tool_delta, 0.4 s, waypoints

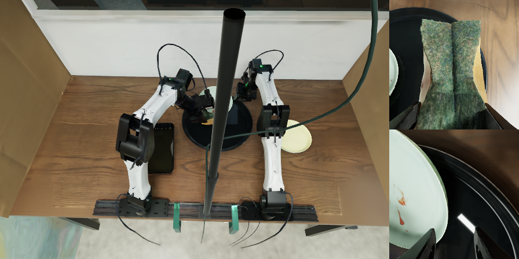R 222 883 734, -33 93 16, 93 34 -9, 32. L 40 767 543, 66 75 -3, -2 -2 -100, 49. Camera 959, 0 85 53, 100 0 0

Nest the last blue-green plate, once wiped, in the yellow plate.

R501493498501501496501 L500500500500500500496
